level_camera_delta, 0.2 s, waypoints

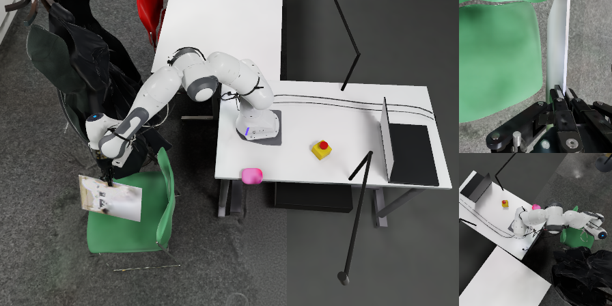R -532 1468 596, -2 88 -47, -12 -47 -88, 4. Camera 1611, 0 89 46, 100 0 0

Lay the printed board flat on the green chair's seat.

R491541490500505503496
